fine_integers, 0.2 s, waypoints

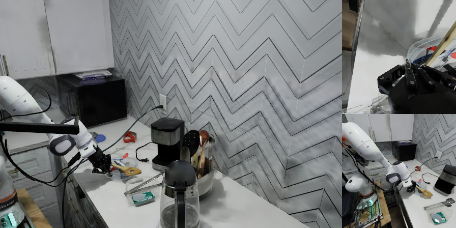R 427 -247 37, 39 -25 -89, 89 37 28, 6. Camera -102 -1275 769, 64 69 -35, 73 -68 -1
42673,-24734,3714,15416,21736,289,619

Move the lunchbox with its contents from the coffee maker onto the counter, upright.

42668,-24689,3757,15388,21806,267,3980
